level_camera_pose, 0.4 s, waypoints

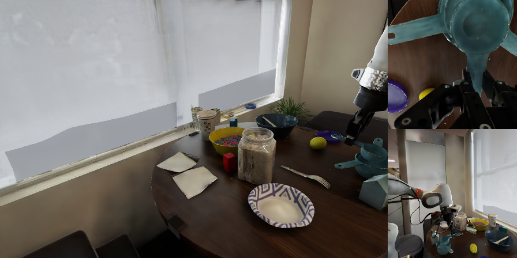R 453 322 562, -12 98 15, -79 0 -62, 20. Camera 420, -4 39 92, 100 9 0
R613580390488598515421500438020

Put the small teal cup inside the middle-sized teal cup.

R613586390488598515421500438000
